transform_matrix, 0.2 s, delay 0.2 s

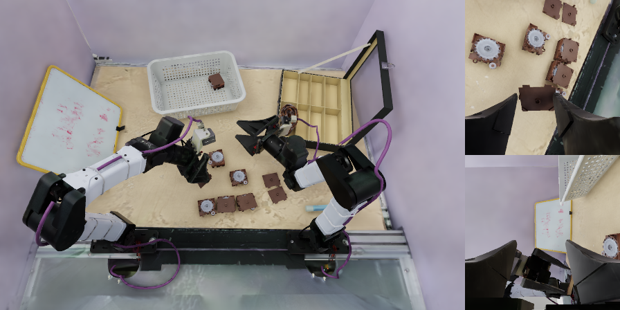R 320 -53 179, 72 69 0, 0 0 -100, 77. L 196 64 118, 9 -75 -65, -83 -42 37, 56. Camera -186 12 975, 46 -4 -89, 0 -100 4
right matrix: 0.690 0.002 0.724 0.320 -0.724 0.000 0.690 -0.053 0.001 -1.000 0.001 0.179; gripper: 0.077
left matrix: 0.555 -0.827 0.094 0.196 -0.505 -0.425 -0.751 0.064 0.661 0.369 -0.653 0.118; gripper: 0.056

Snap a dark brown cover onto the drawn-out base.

right matrix: 0.690 0.002 0.724 0.320 -0.724 0.001 0.690 -0.053 0.001 -1.000 0.002 0.179; gripper: 0.078
left matrix: 0.844 -0.458 0.280 0.260 0.059 -0.439 -0.896 0.047 0.533 0.773 -0.344 0.172; gripper: 0.015
